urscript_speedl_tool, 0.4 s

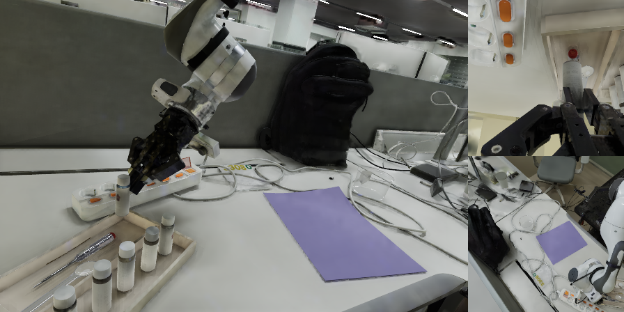R -144 266 460, -40 71 -58, 82 0 -57, 18. Camera 366, 6 36 93, 98 -18 0

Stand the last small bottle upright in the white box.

speedl(in_tool([0.029, 0.012, 0.018, 0.01, 0.02, -0.01]), a=5)
rq_move(255)
